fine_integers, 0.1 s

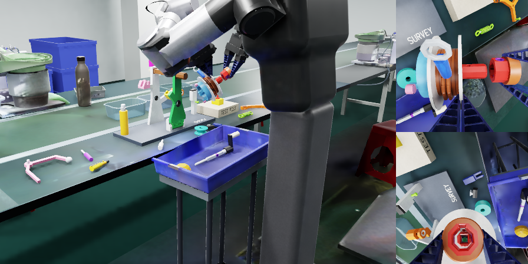R 318 -128 215, 24 18 -96, -93 32 -17, 46. L 334 -37 219, -2 -54 -84, -36 -78 51, 4. Camera -569 1004 473, 64 -69 -33, -73 -68 1
31810,-12790,21503,-16751,22953,42,4576,33351,-3731,21923,25311,-4738,1182,386

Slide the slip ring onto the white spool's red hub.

31849,-12556,21305,-16784,22918,61,0,33351,-3732,21918,25311,-4742,1185,0
